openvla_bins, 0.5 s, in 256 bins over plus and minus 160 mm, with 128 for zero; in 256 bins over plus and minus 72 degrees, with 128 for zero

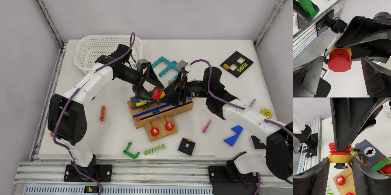R 62 -8 838, -99 -5 15, 15 -64 75, 42. L 39 -22 842, 90 34 27, 44 -64 -63, 71. Camera 958, -1 -50 -86

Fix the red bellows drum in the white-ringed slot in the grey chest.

128 128 128 128 128 128 80 128 129 129 128 128 128 185
